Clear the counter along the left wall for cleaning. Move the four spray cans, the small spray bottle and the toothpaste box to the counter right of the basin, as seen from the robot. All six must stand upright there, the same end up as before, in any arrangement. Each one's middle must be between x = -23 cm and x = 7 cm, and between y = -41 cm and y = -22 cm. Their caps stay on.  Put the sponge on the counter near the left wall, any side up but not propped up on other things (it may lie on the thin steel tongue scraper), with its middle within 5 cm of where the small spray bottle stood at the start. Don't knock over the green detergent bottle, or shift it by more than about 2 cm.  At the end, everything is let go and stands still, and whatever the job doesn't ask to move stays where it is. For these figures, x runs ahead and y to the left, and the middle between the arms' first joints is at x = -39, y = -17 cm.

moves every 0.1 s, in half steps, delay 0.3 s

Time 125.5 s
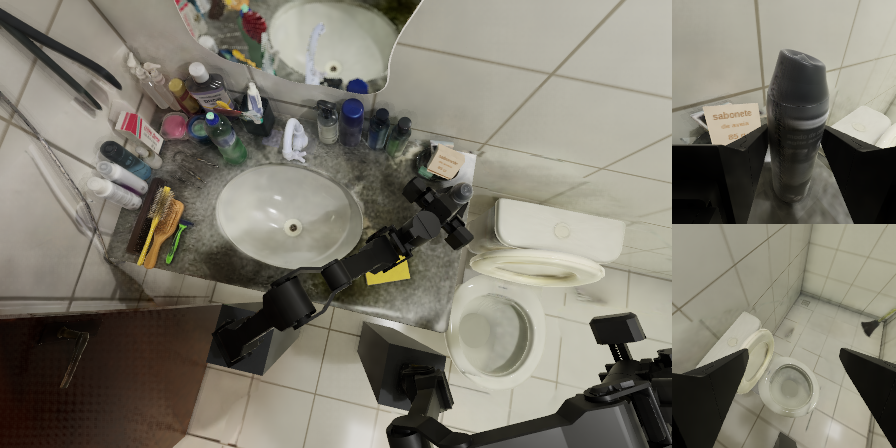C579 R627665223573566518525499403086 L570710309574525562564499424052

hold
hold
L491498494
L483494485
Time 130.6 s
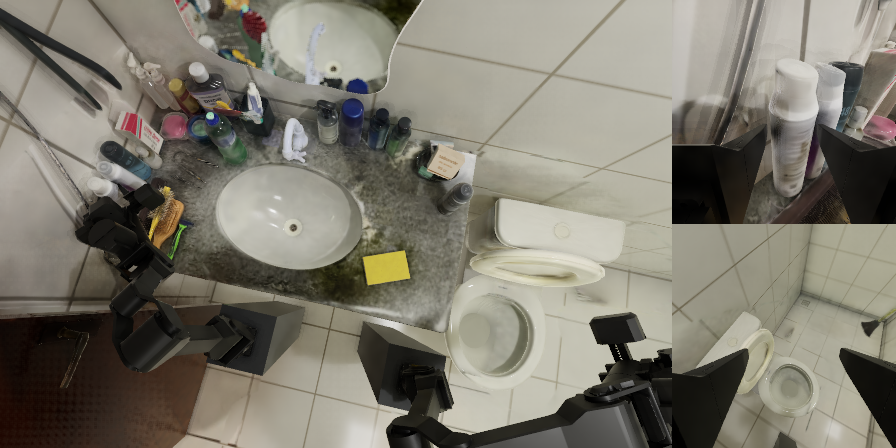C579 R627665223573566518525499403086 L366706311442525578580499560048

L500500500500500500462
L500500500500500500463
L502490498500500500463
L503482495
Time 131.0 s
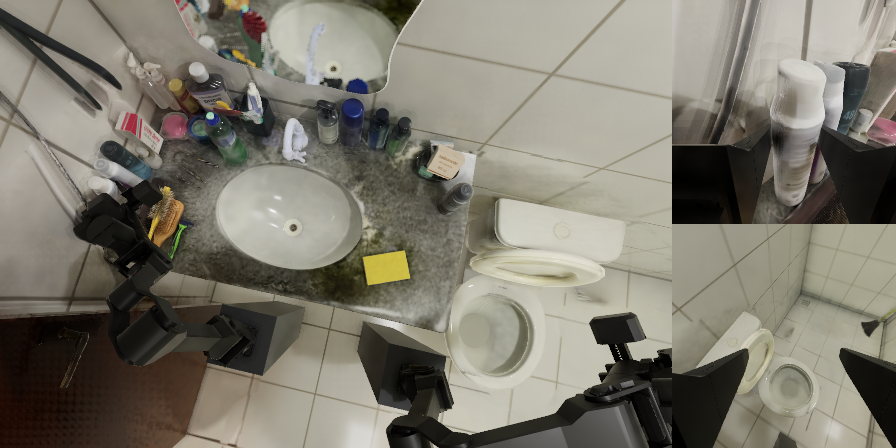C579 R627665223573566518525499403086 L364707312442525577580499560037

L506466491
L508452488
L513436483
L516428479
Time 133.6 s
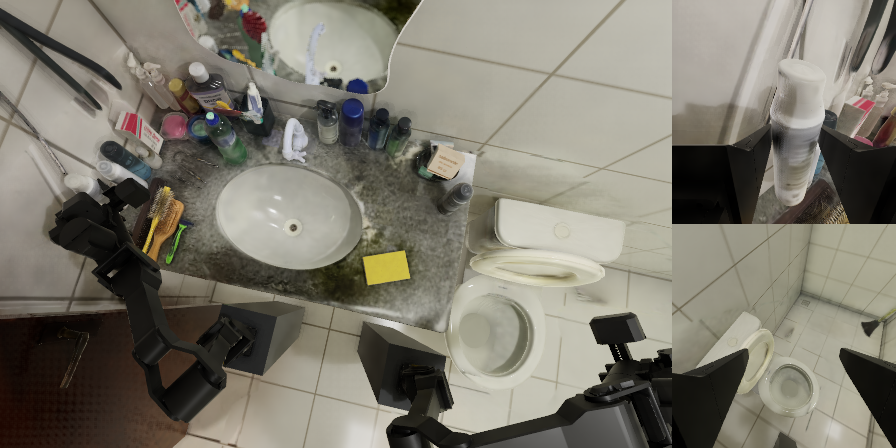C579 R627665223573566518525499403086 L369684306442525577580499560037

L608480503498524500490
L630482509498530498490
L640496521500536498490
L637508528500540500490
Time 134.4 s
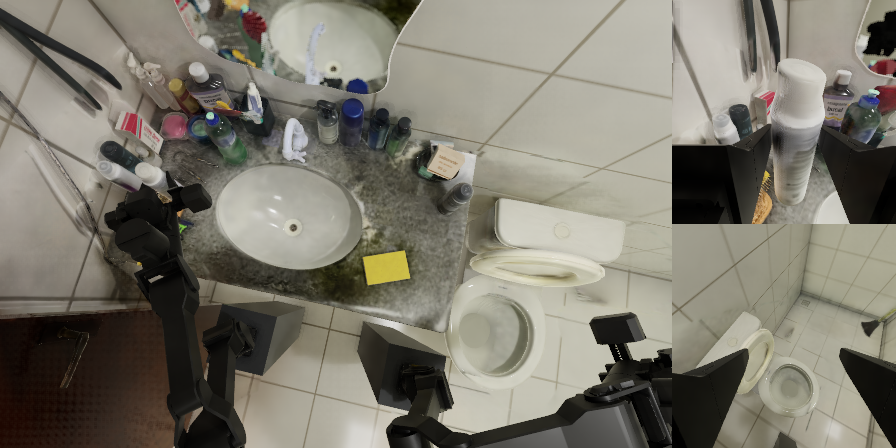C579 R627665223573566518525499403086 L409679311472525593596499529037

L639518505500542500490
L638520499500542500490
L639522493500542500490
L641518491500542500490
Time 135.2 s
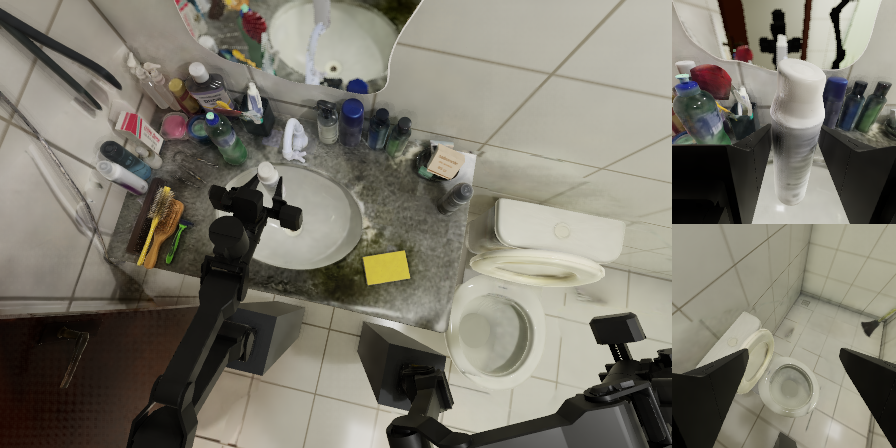C579 R627665223573566518525499403086 L466686313529525592595500470037

L644514496500530500490
L642516501502528500490
L644516500502526500490
L645514502500526498490
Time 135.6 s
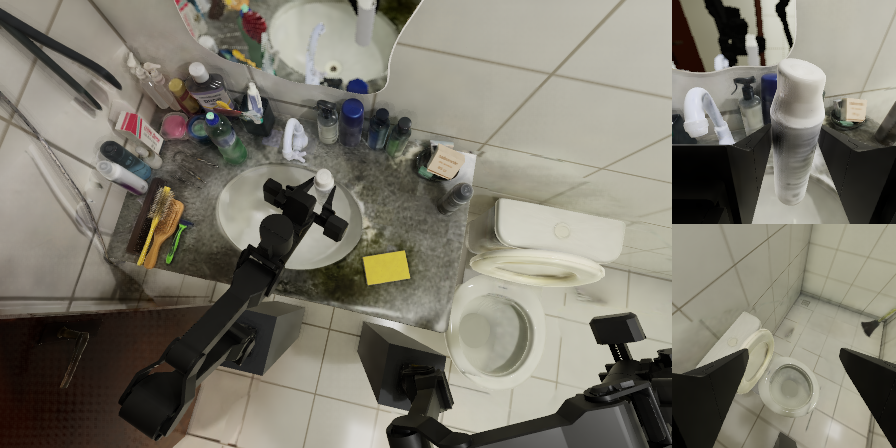C579 R627665223573566518525499403086 L495690310551526582585499447037

L641514503500524498490
L637514504500524500490
L618512503500520500490
L600510504500518500490
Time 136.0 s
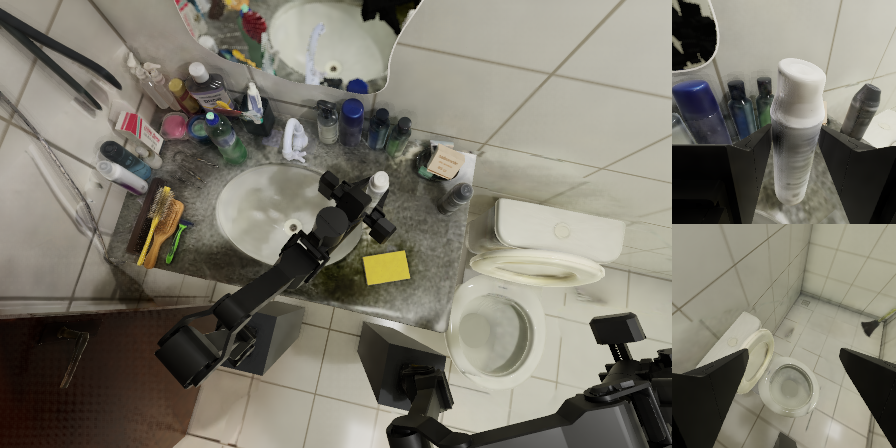C579 R627665223573566518525499403086 L525693310566525571573499432037

L570524508500512500490
L552540507500508500490
L527544505
L515542503
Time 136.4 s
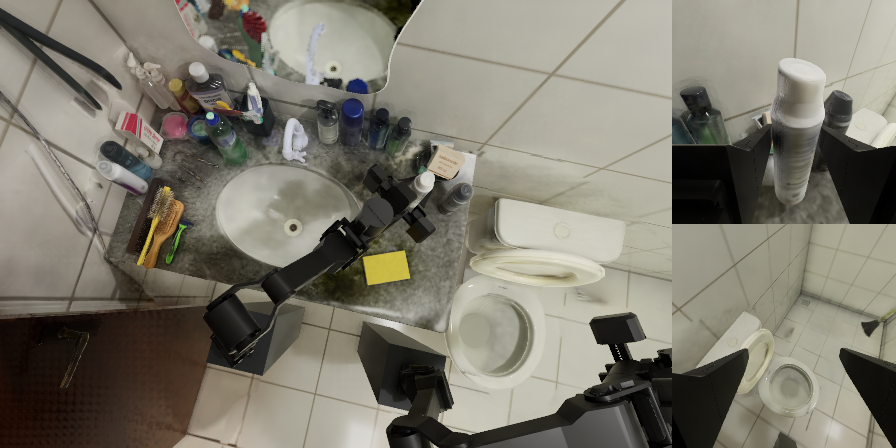C579 R627665223573566518525499403086 L547697311575525561563498423037

L505532503
L500526500
L498514500500500502525
L500504500500500500525
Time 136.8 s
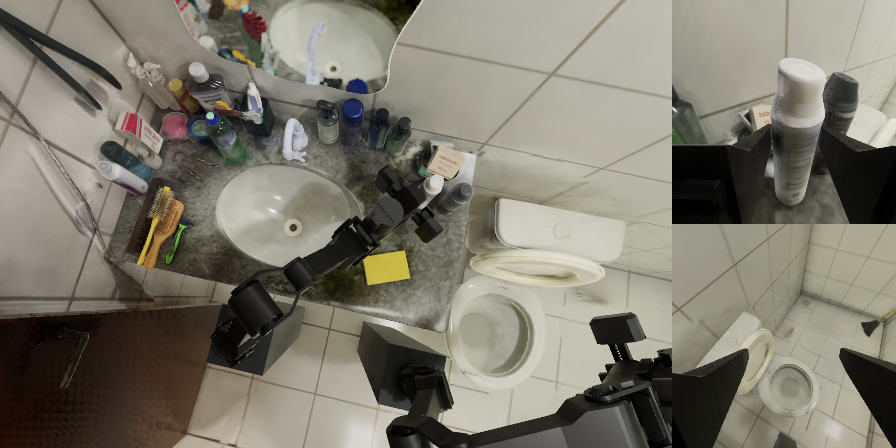C579 R627665223573566518525499403086 L553704312577525559561498421037

L500502500500500500524
L500502498500500500505
hold
hold
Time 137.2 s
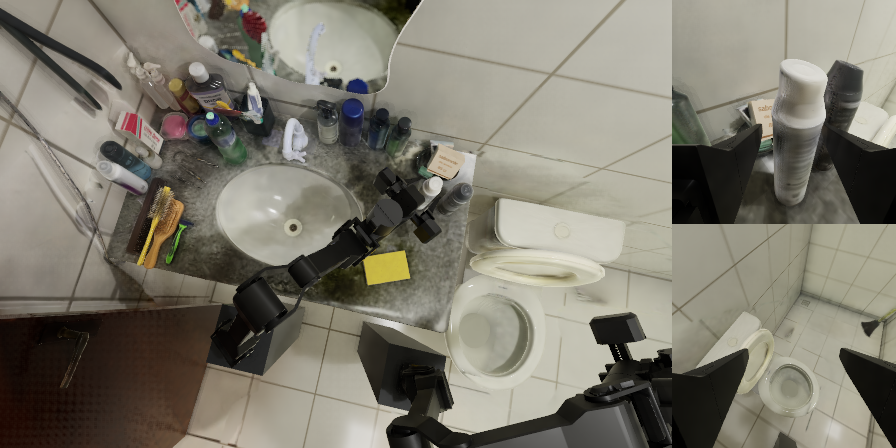C579 R627665223573566518525499403086 L553707312577525559561499421060

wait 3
L490498492
L481494485
L455486467
L433482455
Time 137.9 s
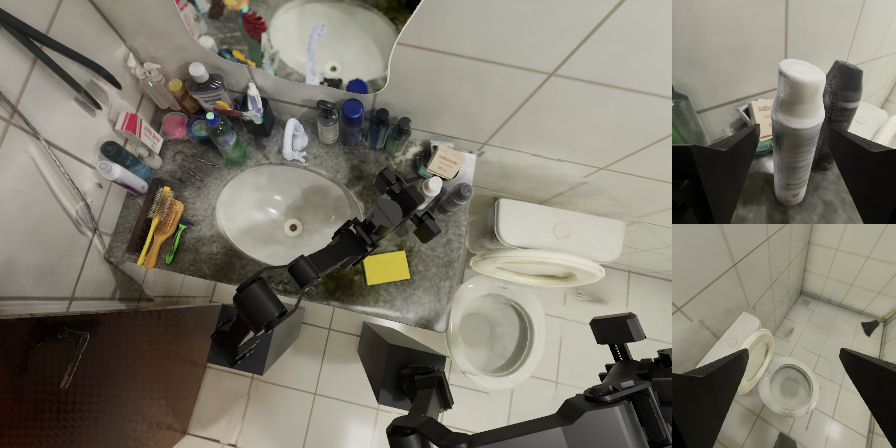C579 R627665223573566518525499403086 L552707312577525559561499421061

L406484464500490500500
L389488481500482500500
L370490499498472500500
L359490509498466500500
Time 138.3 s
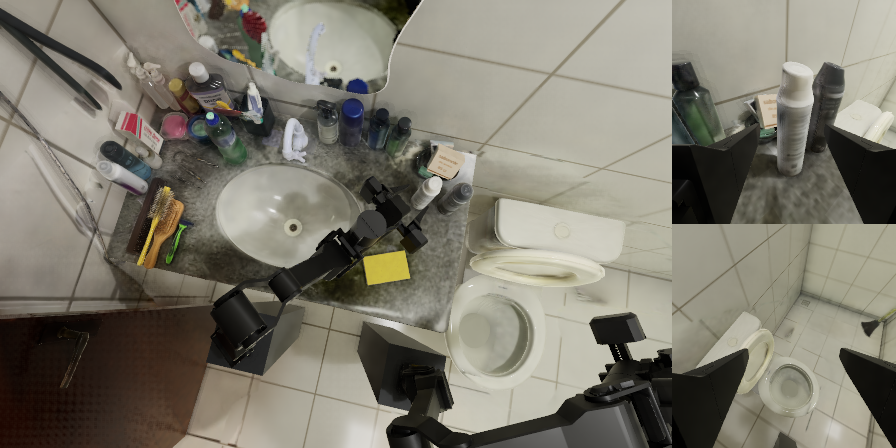C579 R627665223573566518525499403086 L544704306577525559561499421061

L354492514500464500500
L352494514500464500500
L353494516500462500500
L355494518500462500500
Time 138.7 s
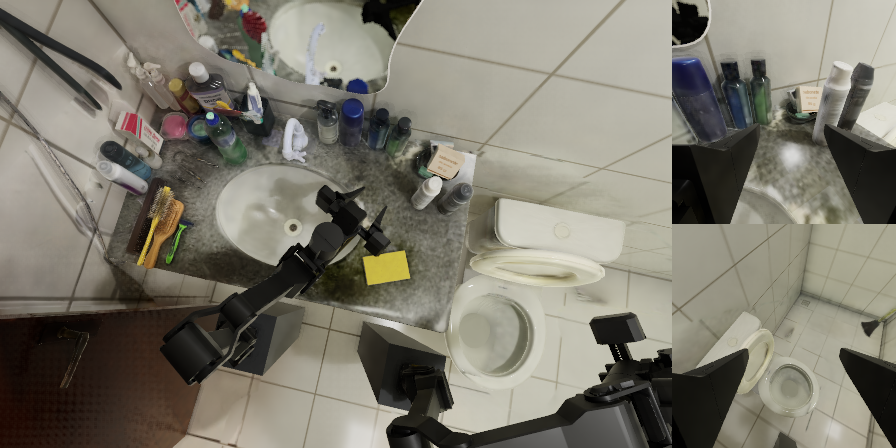C579 R627665223573566518525499403086 L516701305563525573576499435061

L357496520500460500500
L356496522500458500500
L360496523500454500500
L360498523500452500500
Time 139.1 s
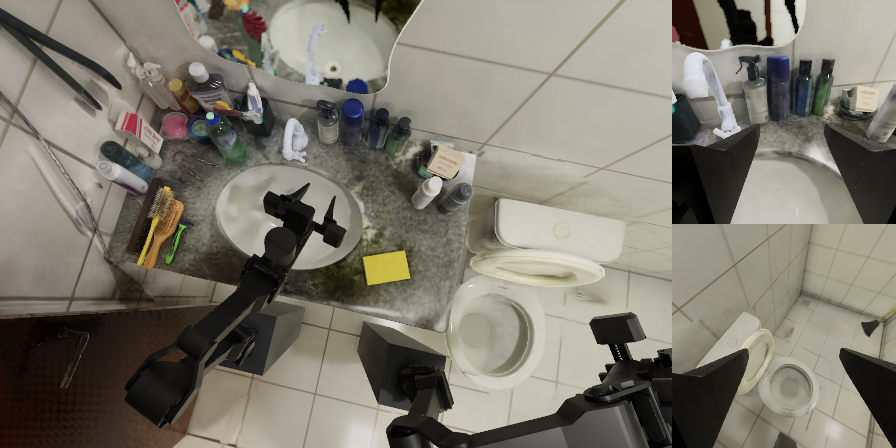C579 R627665223573566518525499403086 L490699308544525586589499454061

L361498517500452500500
L360502511500452500500
L360500503500450498500
L359502497500450498500
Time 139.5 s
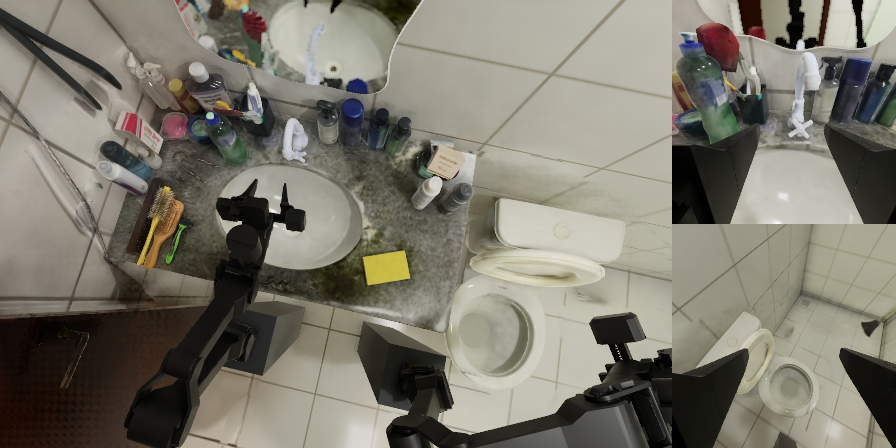C579 R627665223573566518525499403086 L457698314511525596599500488061

L359504497500452500500
L360508499500454500500
L356510500500456500500
L356512500500456500500
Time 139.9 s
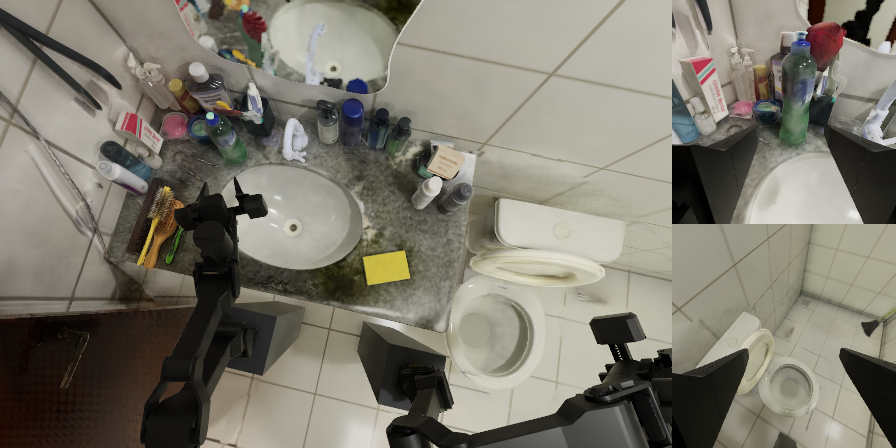C579 R627665223573566518525499403086 L429699314479526594597499523061

L364512500502460500500
L374512502502462500500
L394510501500468500500
L417510503500476500500
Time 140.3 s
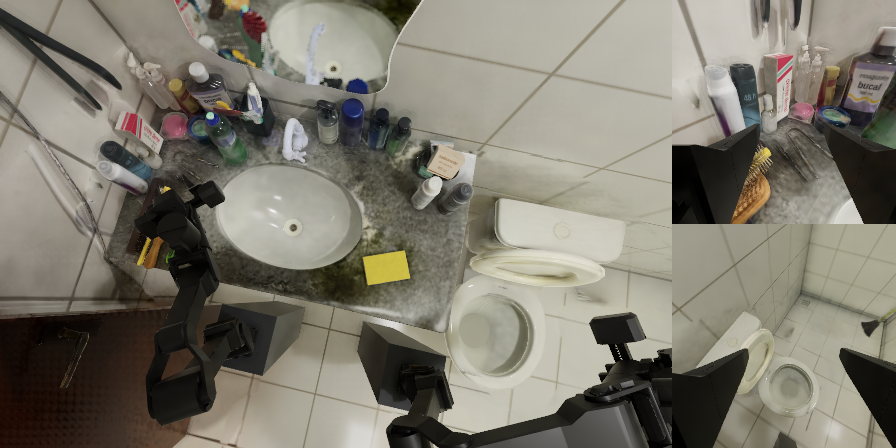C579 R627665223573566518525499403086 L400702314451526583586499551061

L447506501500486500500
L465502500500490500500
L486500501
L494502501
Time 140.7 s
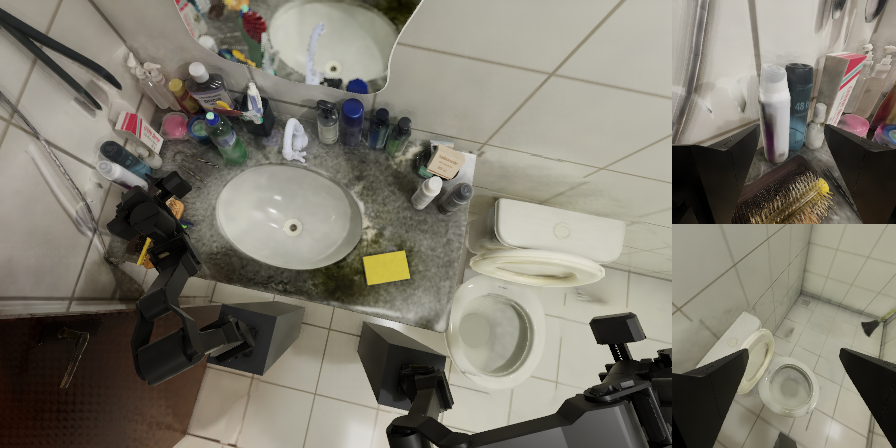C579 R627665223573566518525499403086 L380704314435526571574499568061

hold
hold
hold
hold
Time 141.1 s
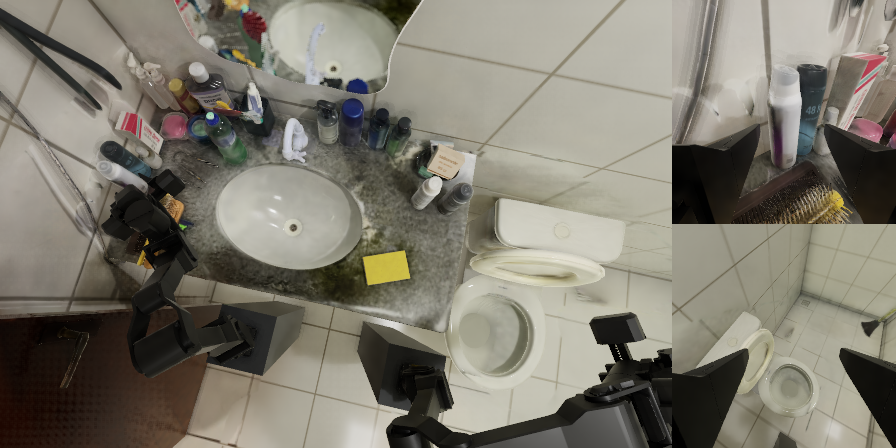C579 R627665223573566518525499403086 L377705314433526569571499570061

L491500506
L482502511
L470508524502498500500
L462510535
L465510533
L474510525
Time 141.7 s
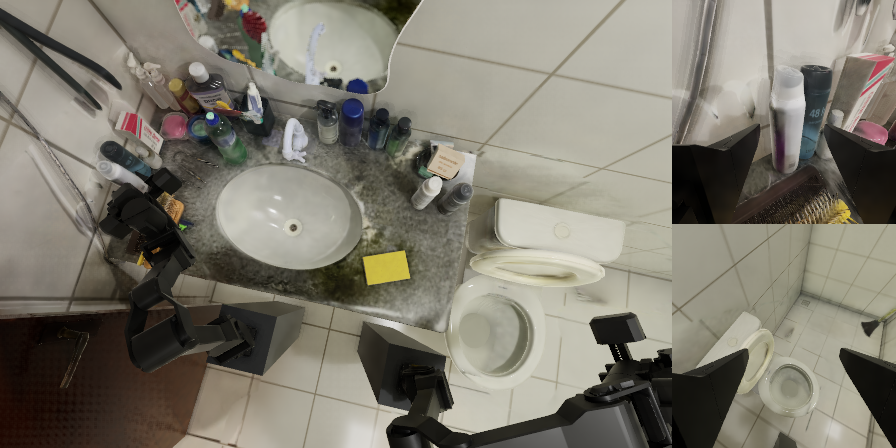C579 R627665223573566518525499403086 L374705316432526569571499571061

L481508518
L484504515
L491502508500500502460
L498502502500500502460
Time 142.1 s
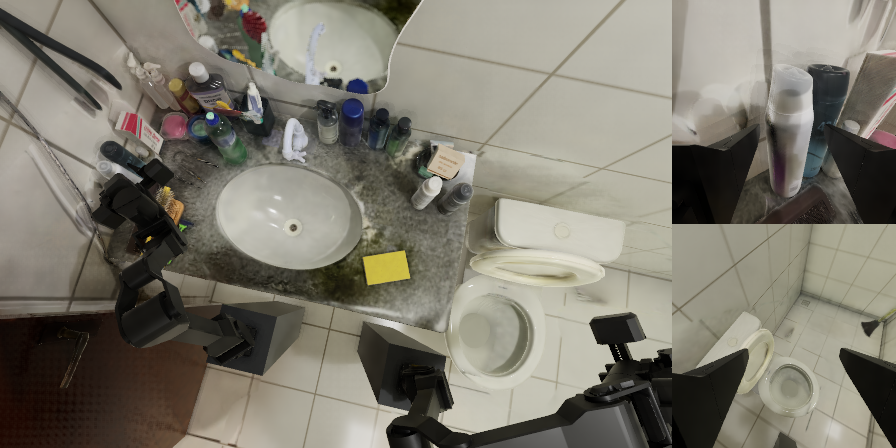C579 R627665223573566518525499403086 L368707322432525568570498571061

L496500499498498500460
L500500500498500500461
L500500500500500500461
L502500500500500500461
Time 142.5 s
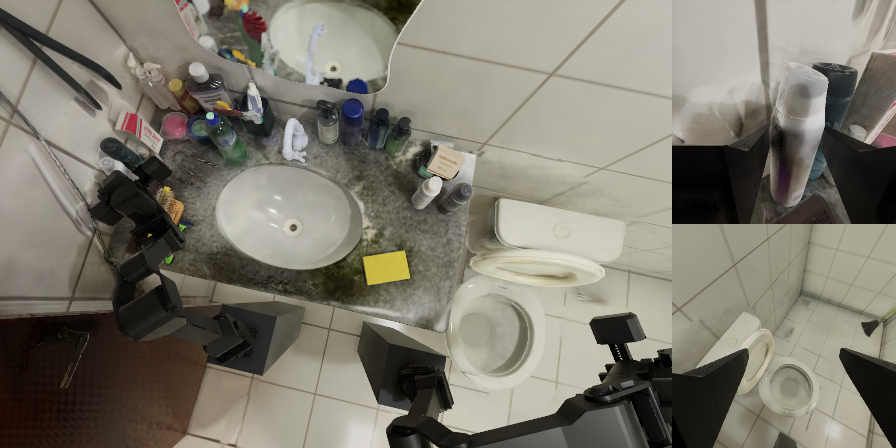C579 R627665223573566518525499403086 L367708323432525569571498571039

L504490497
L503482495
L506466491
L510452490
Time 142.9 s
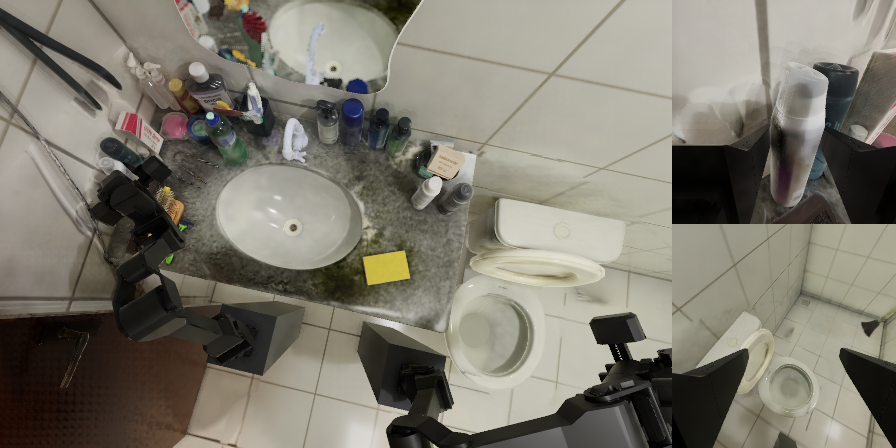C579 R627665223573566518525499403086 L367707323432525569571499571039

L516438485
L519428480
L517434481
L513444483
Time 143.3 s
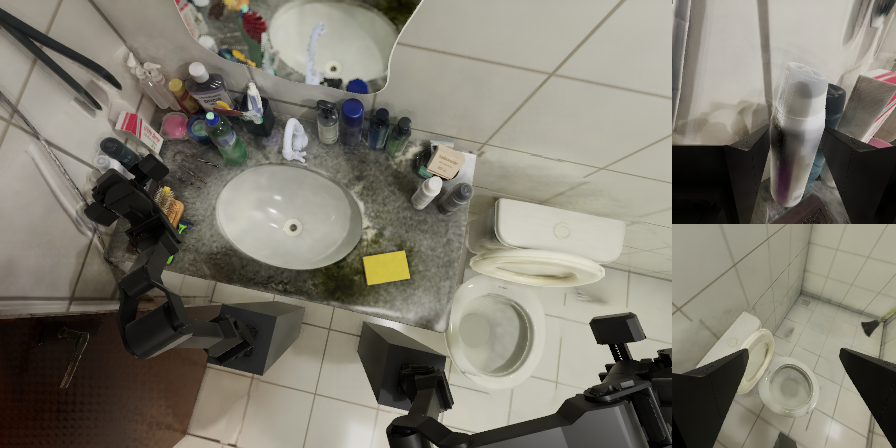C579 R627665223573566518525499403086 L368702322432525569571499571039

L510460490
L507474495
L504488497
L500496498
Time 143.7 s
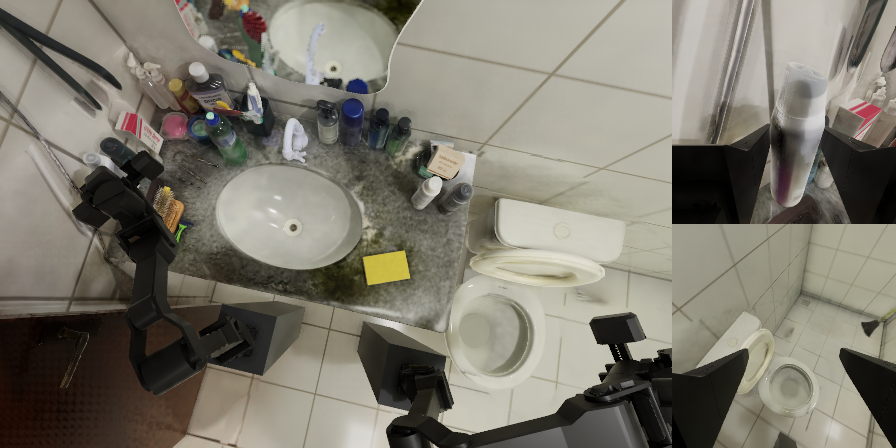C579 R627665223573566518525499403086 L372689319432525569571499571039

hold
hold
L510500500500504500490
L522500500500510500490
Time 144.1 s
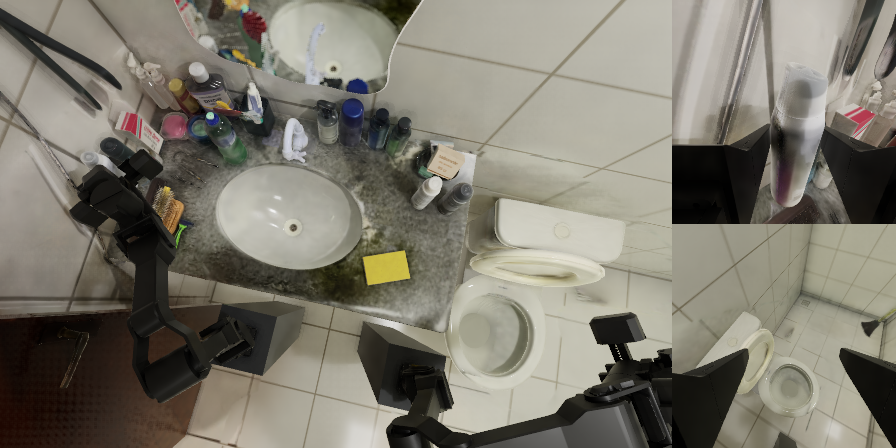C579 R627665223573566518525499403086 L372686318432525569571499571039

L548498497500522502490
L569500498500530500490
L599502496498540500490
L619502495498546500490
L631502495498546502490
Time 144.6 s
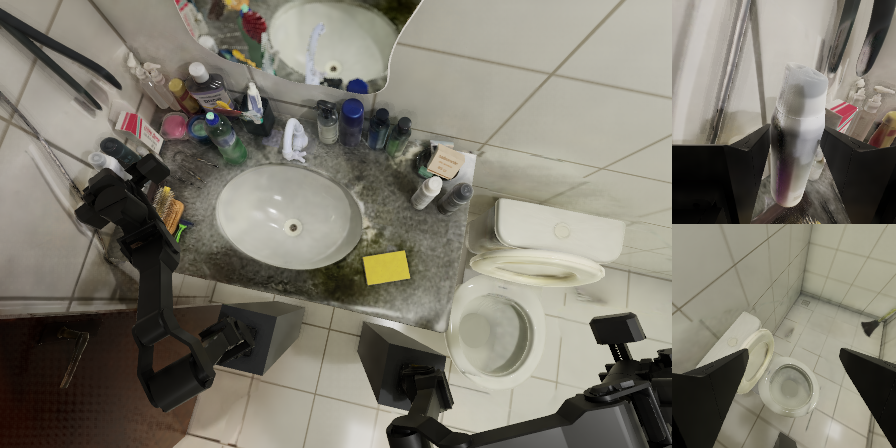C579 R627665223573566518525499403086 L379686318439525575577499564039

L635500496500544502490
L639502495500542500490
L641502495500542500490
L641504493500542500490
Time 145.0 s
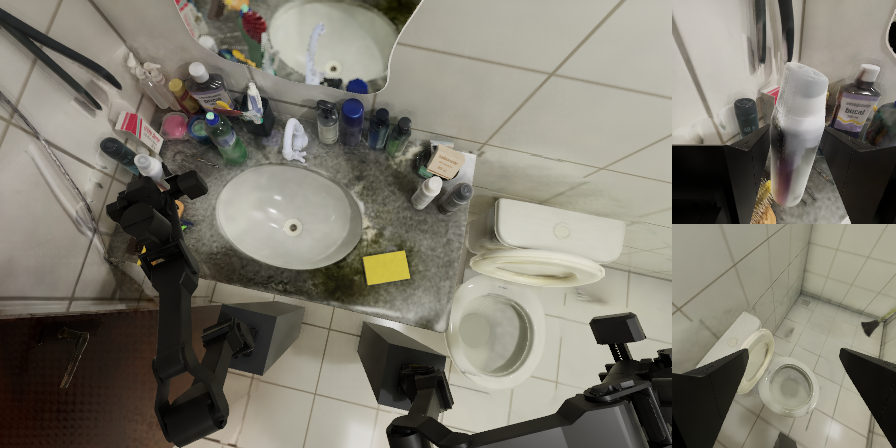C579 R627665223573566518525499403086 L403686317464525590593499537039

L639504491500542500490
L638506489500542500490
L638506485500542500490
L637508481500544500490
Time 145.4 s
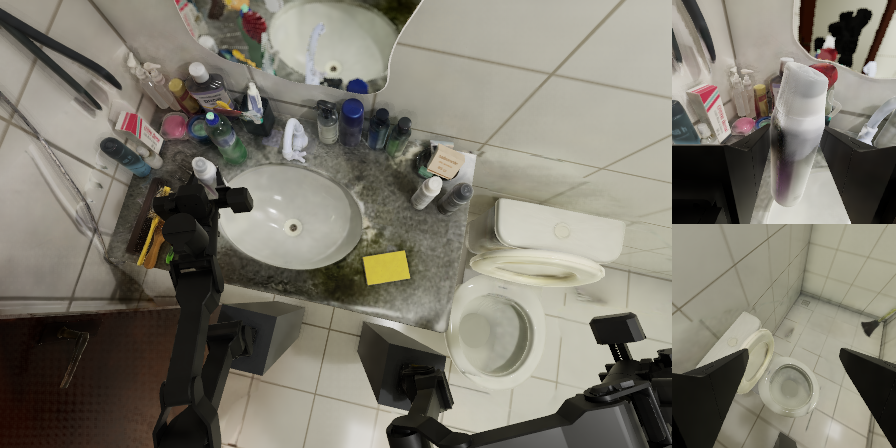C579 R627665223573566518525499403086 L432686316493525597600499508039

L636510477500544500490
L635512472500544500490
L634512466500542500490
L633512462500542500490
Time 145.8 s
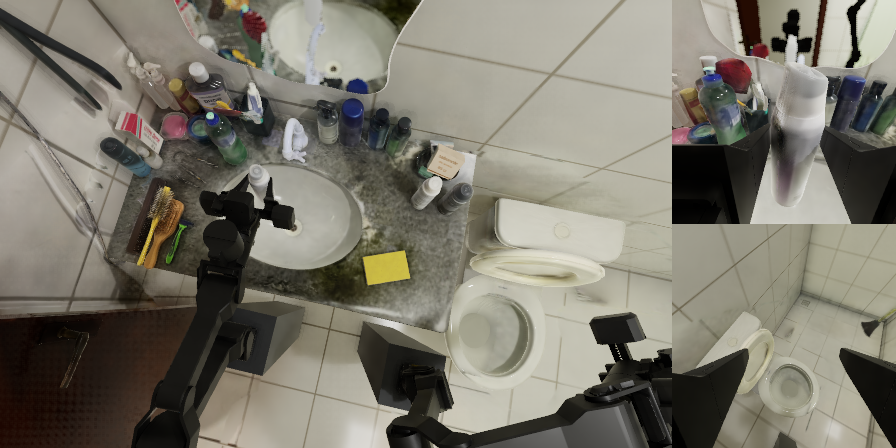C579 R627665223573566518525499403086 L460687312522525594597499478039

L635514459500542500490
L635512461500538500490
L636510465500534500490
L641510469500530498490
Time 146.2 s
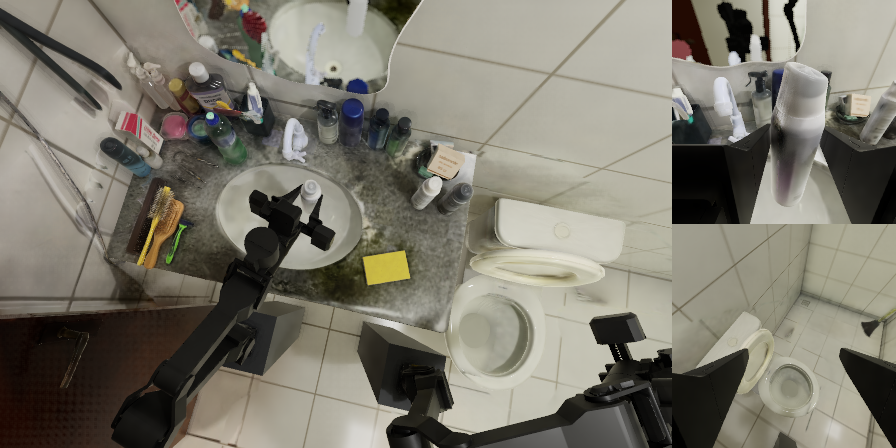C579 R627665223573566518525499403086 L488690305549526583586499449039

L641510472500528498490
L641508472502528500490
L640508475502528500490
L638508475502528500490
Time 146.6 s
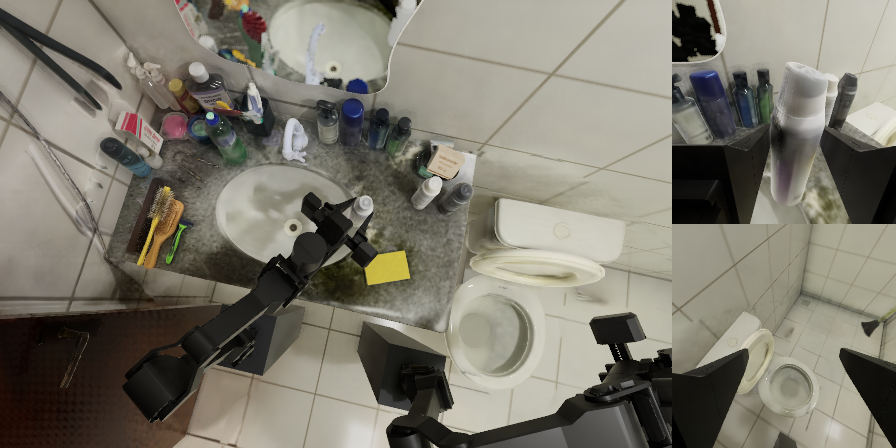C579 R627665223573566518525499403086 L516693297568526569572499430039

L636508475500526500490
L616506481500522500490
L599506484502518500490
L572522491502512500490
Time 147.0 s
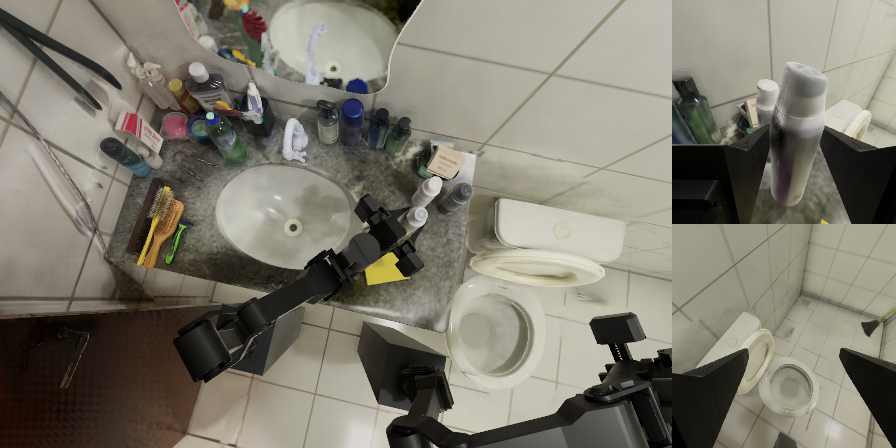C579 R627665223573566518525499403086 L541696292578525557559499419039

L552536495500508500490
L529540501
L513536504
L505528503
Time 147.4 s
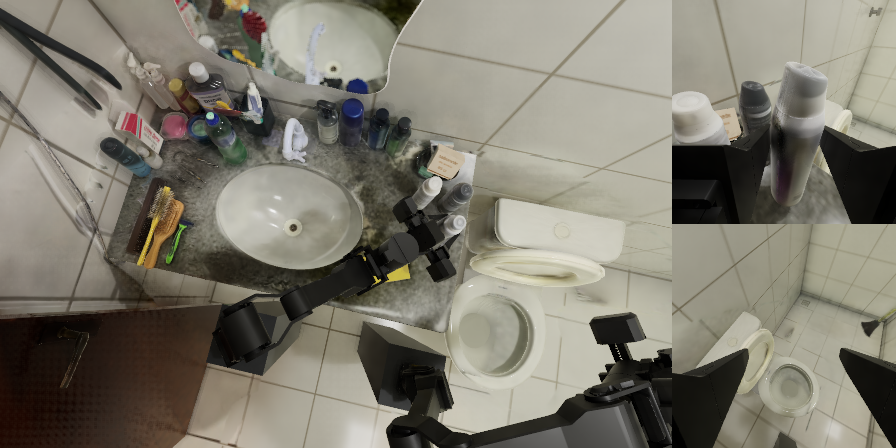C579 R627665223573566518525499403086 L562700289585526545547499412039

L502522502
L500512502500500500524
L500502500500500500524
L500498500500500500523
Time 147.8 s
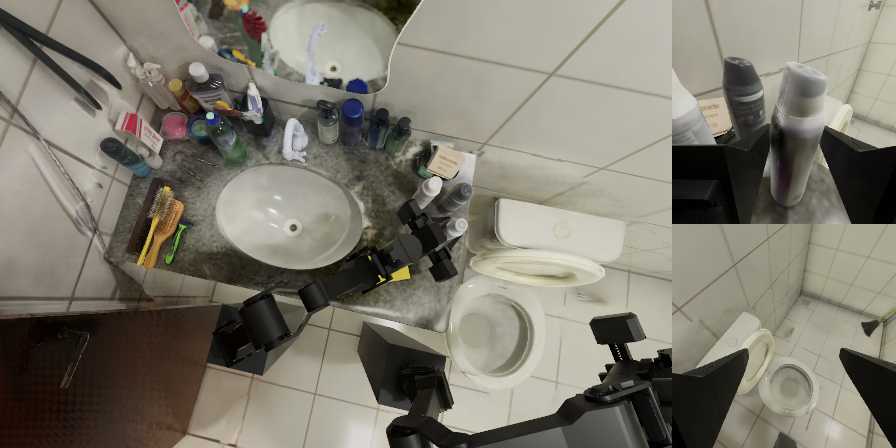C579 R627665223573566518525499403086 L565707289586526544546499411039

hold
hold
hold
hold
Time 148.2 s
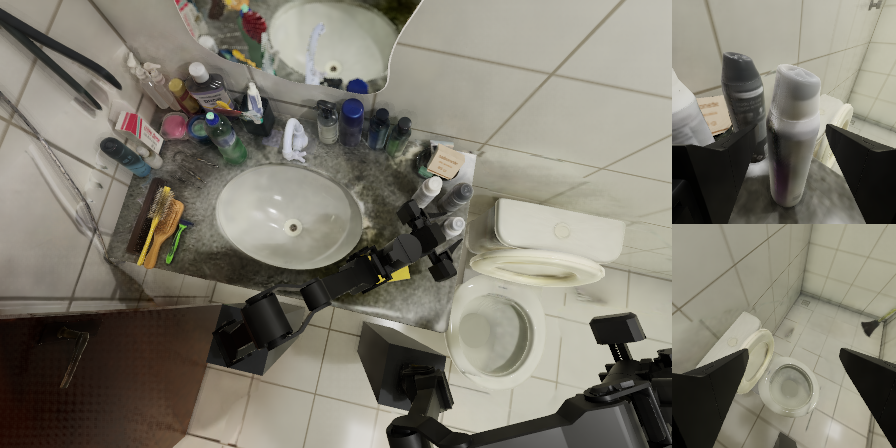C579 R627665223573566518525499403086 L565708289586526544546499411063

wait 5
L491498494
L482496489
L453490478
L433484469
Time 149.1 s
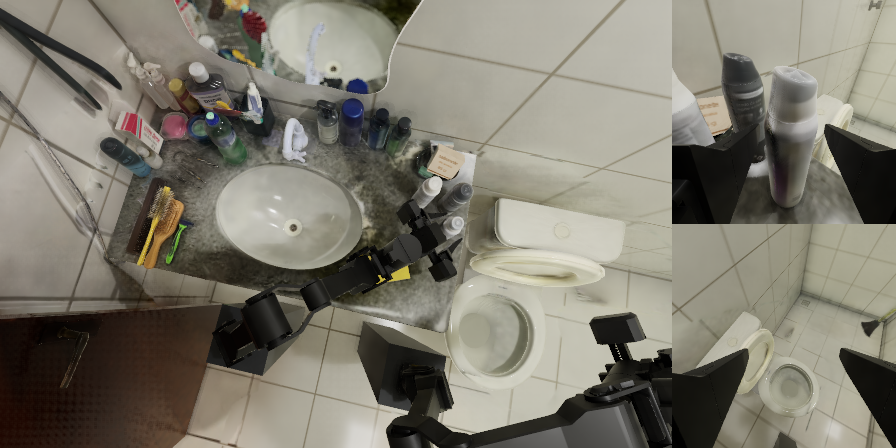C579 R627665223573566518525499403086 L565708289586525544546499411062

L409484480500492500500
L396486496498484502500
L381488515498474500500
L372492531500466500500
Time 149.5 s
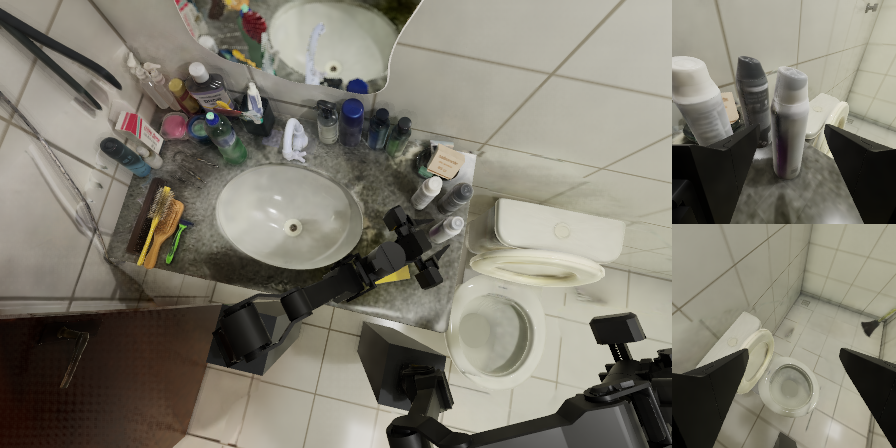C579 R627665223573566518525499403086 L554705284586525545547499411062

L365494539500464500500
L365490539500464500500
L365492541500462500500
L365494541500460500500
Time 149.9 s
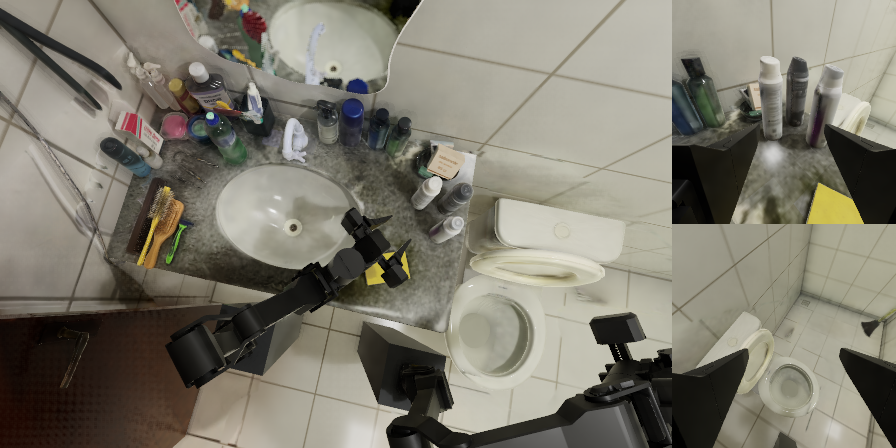C579 R627665223573566518525499403086 L530702288576526560562499422062

L367492542500460500500
L368496544498458500500
L372498547500456500500
L375498549500454500500
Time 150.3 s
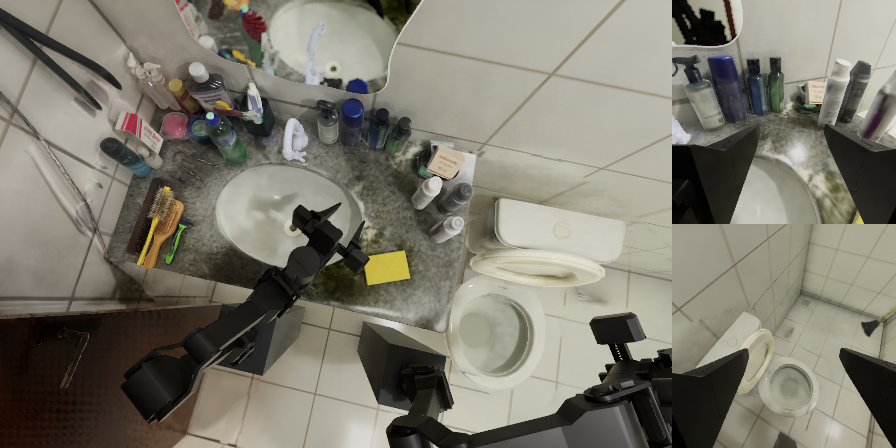C579 R627665223573566518525499403086 L507699296560525576578499438062

L374498547500452500500
L376500543500452500500
L374502533500452500496
L373502527500450498500
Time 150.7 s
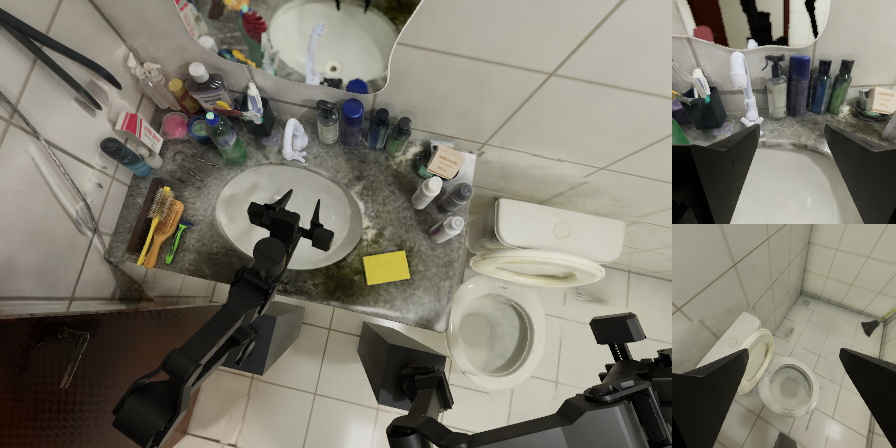C579 R627665223573566518525499403086 L477698307531525592595499468062

L369502520500450498493
L368500514500452500500
L366502514500454500493
L365504518500456500500
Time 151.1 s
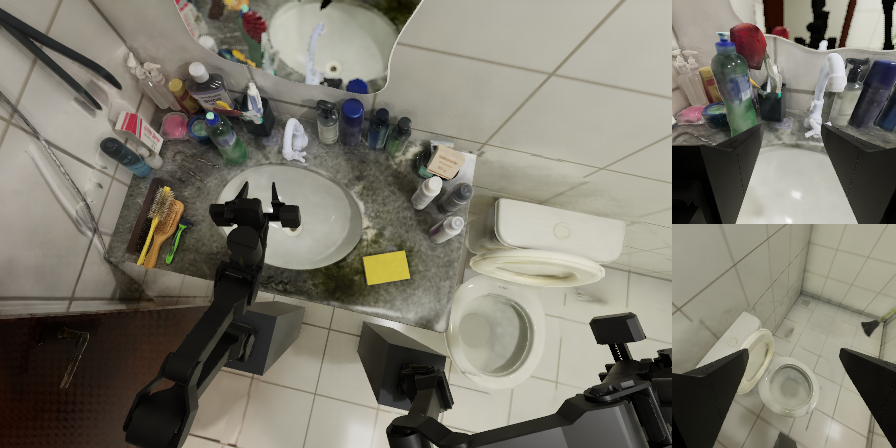C579 R627665223573566518525499403086 L452698313498525597600499502056

L364506523500458500500
L364506525500458500500
L364508525502460500500
L365510526502460500500
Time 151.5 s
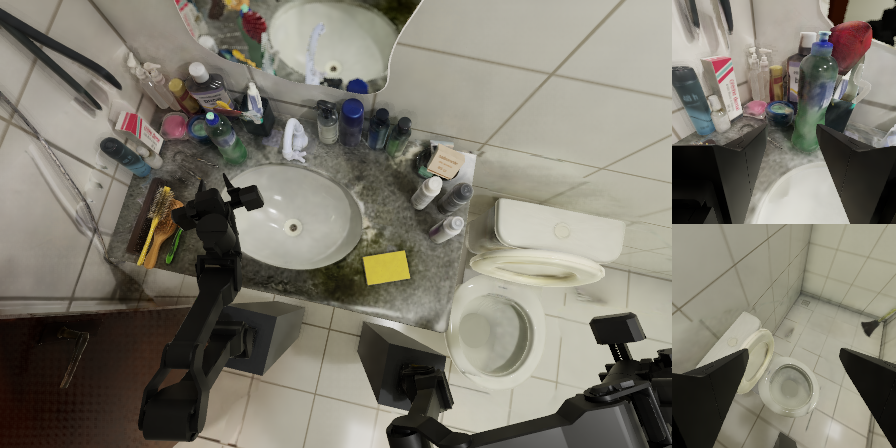C579 R627665223573566518525499403086 L428699316471525592595499530046

L372508525500464500500
L383506525500466500500
L408506521500474500500
L426506515500478500500
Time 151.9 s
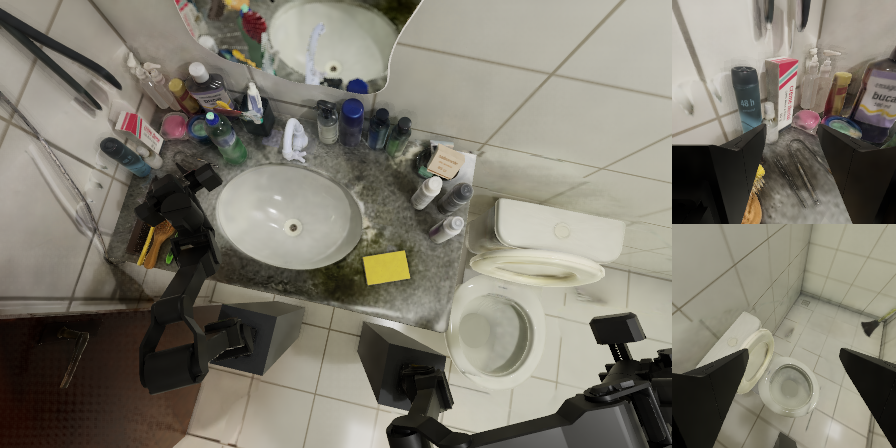C579 R627665223573566518525499403086 L397701322443525579581499559049

L451504511500486500500
L469502508502492500500
L486502502
L496500501
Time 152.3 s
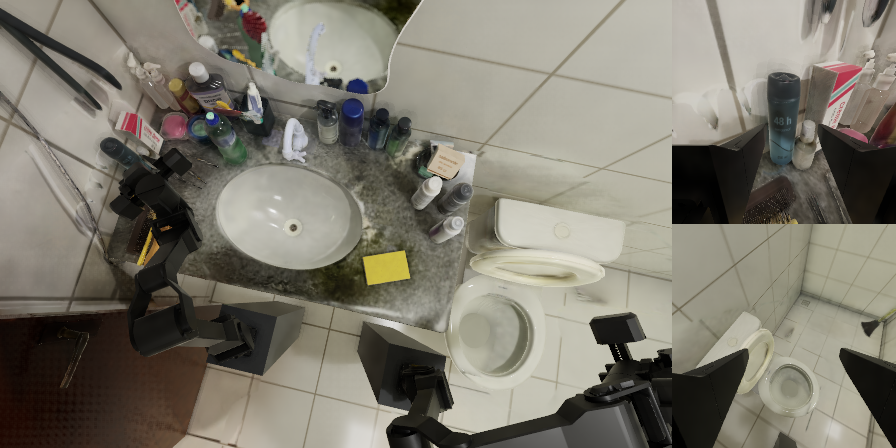C579 R627665223573566518525499403086 L379703326431525567570499572049

hold
hold
L493502505
L486504513
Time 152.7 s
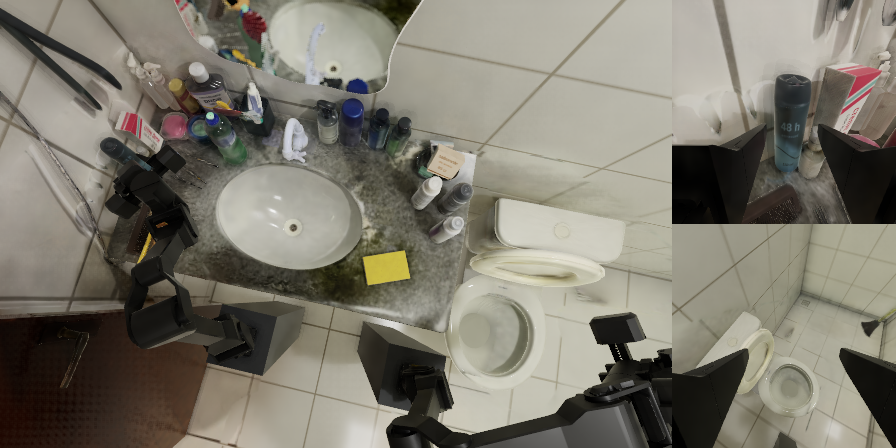C579 R627665223573566518525499403086 L377703327429525566568498574049

L472508527
L462510535
L465510533
L472510523
L483508517498502502500
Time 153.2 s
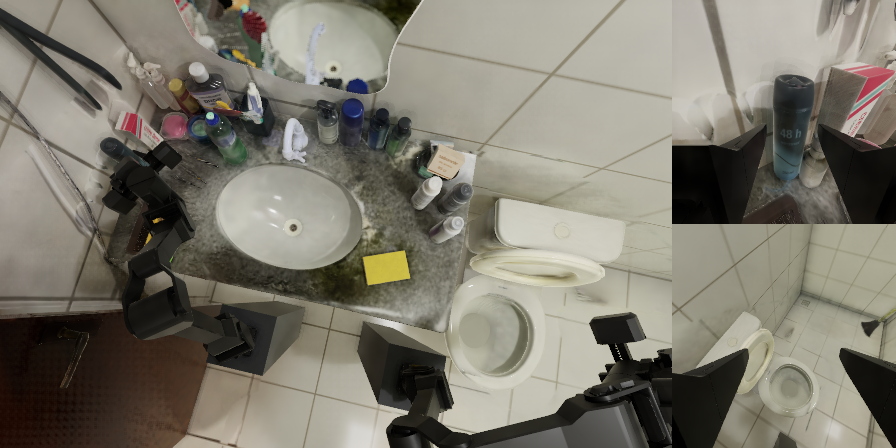C579 R627665223573566518525499403086 L373705330429525565567498574049

L484506513
L491504506498500500460
L497498505500500500460
L498494498502500502461
